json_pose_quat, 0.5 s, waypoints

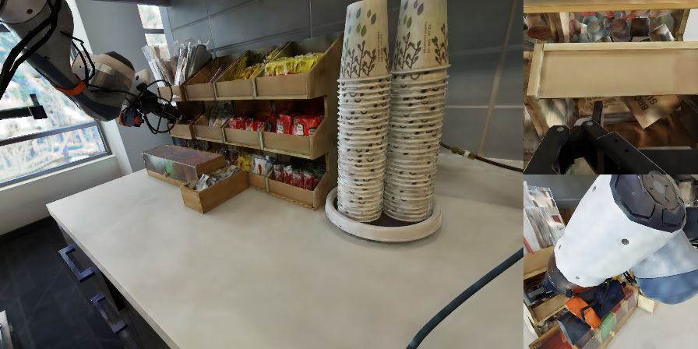R 713 370 191, 77 -3 -64, 4 100 0, 76. Camera 208 -504 329, 66 65 -38, 66 -75 -12
{"arm": {"position": [0.713, 0.370, 0.191], "rotation": [0.425, 0.019, 0.905, -0.010], "gripper": 0.076}}

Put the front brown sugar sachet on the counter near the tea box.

{"arm": {"position": [0.716, 0.373, 0.188], "rotation": [0.421, 0.015, 0.907, -0.006]}}
